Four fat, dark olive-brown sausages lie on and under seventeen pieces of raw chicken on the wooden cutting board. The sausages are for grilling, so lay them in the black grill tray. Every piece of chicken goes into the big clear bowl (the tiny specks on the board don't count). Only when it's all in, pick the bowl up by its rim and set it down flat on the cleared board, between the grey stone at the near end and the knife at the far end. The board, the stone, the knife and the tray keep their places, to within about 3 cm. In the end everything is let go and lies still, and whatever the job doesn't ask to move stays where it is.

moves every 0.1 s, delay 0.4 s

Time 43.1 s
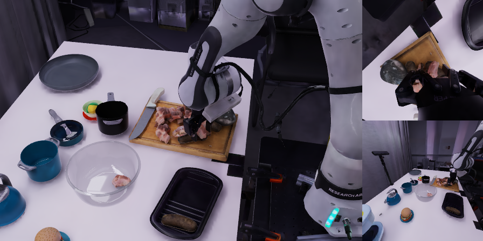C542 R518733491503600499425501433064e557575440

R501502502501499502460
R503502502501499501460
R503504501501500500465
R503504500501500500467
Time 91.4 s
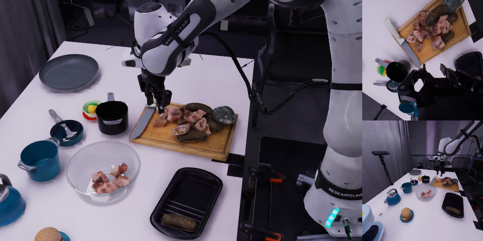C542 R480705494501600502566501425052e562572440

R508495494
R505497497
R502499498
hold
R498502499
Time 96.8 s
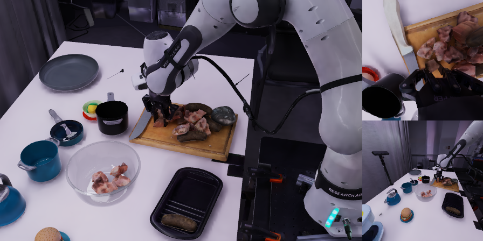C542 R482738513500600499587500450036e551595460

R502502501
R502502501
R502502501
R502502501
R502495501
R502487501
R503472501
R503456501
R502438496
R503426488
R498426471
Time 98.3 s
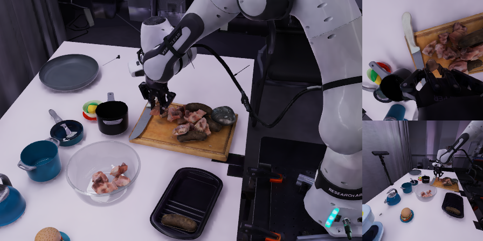C542 R479721515498600502587503451034e555587455

R503488469498504498490
R504491475498504498490
R504490479498504498490
R504489480498504498490
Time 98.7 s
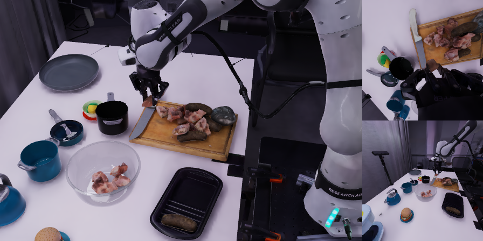C542 R474709505498600502589503454033e558579449

R504488480498504498490
R504488480498504498490
R504488480498503499490
R505490483498503499490
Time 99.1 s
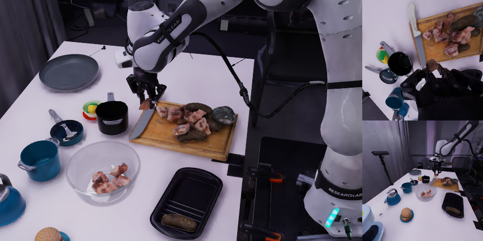C542 R473708501498600502588502453033e558578447

R507491485498504498490
R508492487498504498490
R508492487498504498490
R508492488498504499490
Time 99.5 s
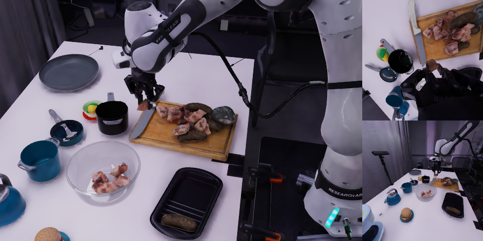C542 R471707499498600502589502454033e557578446

R508492488498504499490
R507492489499503499490
R505494492
R503496495
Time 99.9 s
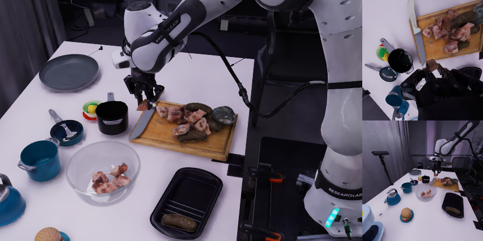C542 R472707498499600501588502453033e558577445

R502499499
R501502501
R500503503
R499503503
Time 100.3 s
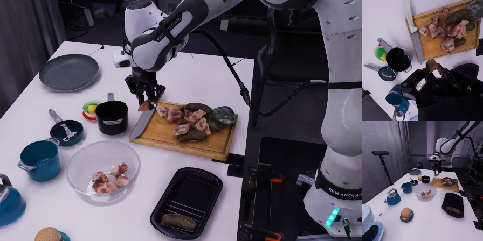C542 R473704495500600500587501450033e559575444

R498502503
R498502503
R497502502
R497502502
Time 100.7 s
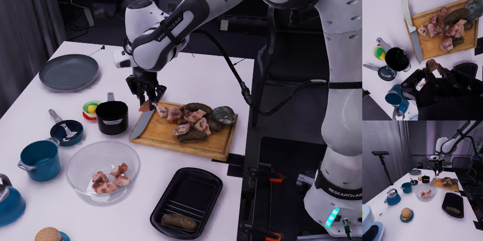C542 R474704495500600500587500450033e559575443

R497502502
R497502502
R497502502
R497502502
R497501502
R497501502
R498500501
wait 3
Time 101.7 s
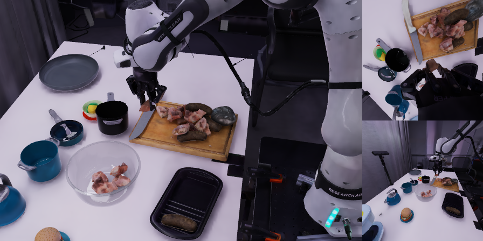C542 R474705495500600500587500450033e559575443

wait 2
R495501487500501500490
R489502473500502500490
R488503470
R486503462500504500490
R486504459500505500490
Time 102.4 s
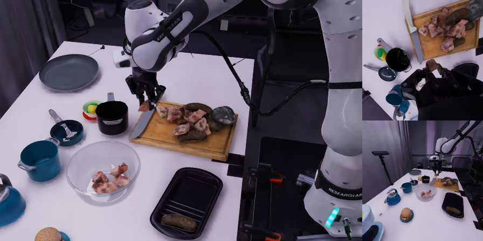C542 R473705495500600500587501450033e558575443

R487504457500506500490
R487503454500506500490
R486503453500506499490
R487503455500506499490
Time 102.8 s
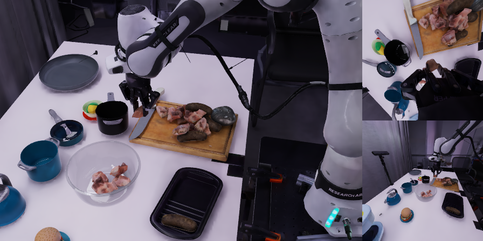C542 R467706486499600500586501450033e556575441

R487503455501505500490
R487503455501505500490
R488503457501505499490
R487505456501505499490
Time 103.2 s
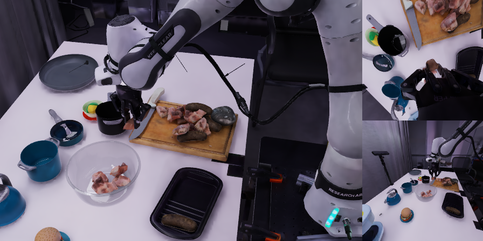C542 R462707472499600500584500446033e554575437

R486506457501506499490
R486507458501505500490
R485514461501505500490
R484521463501505500490
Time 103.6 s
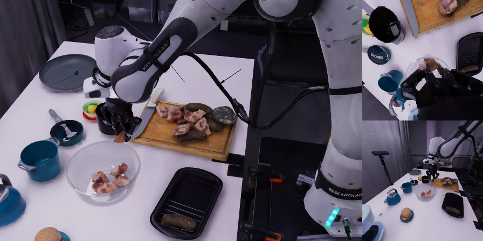C542 R456707459500600500583500444032e551576433

R484525466501506500490
R486534474500505499490
R489541482501504499490
R491544489501503500490
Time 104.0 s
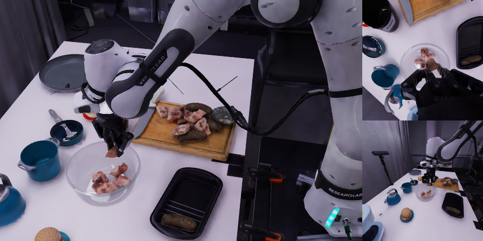C542 R452710446499600500581500441032e548578429

R493547495
R495549499
R496535501
R496525502
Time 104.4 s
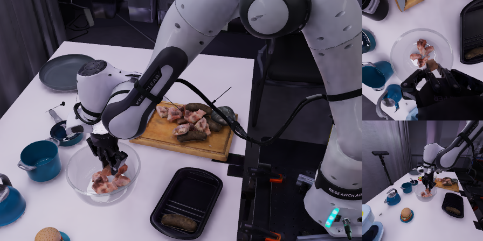C542 R449721438500600499580500440032e542583428

R496517502
R496511501
R497510500
R498510500501502500517
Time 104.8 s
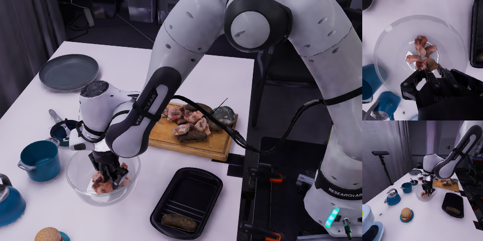C542 R449733437500600499579500439031e537589429

R498509500501502500517
R498509500501502500517
R498508500501502500510
R498505501
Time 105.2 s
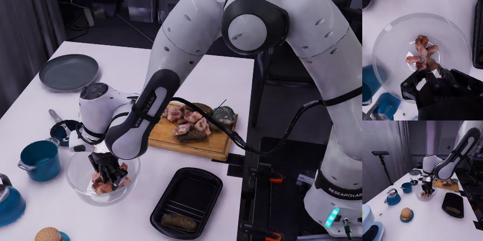C542 R449733437500600500579500439031e536591429

R499504501
R499503501
R499503501
R499503501
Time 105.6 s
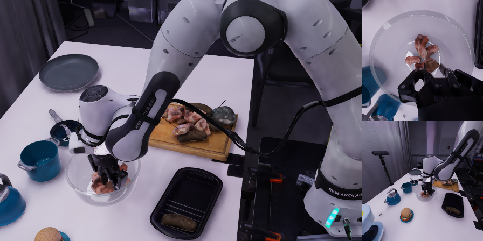C542 R448735437500600500579500438048e536591429

R499503501
R499503501
R499488501
R499473500
R502452504500500500523
R506433507500500499523
R516426520499506498520
R525426531499511498511
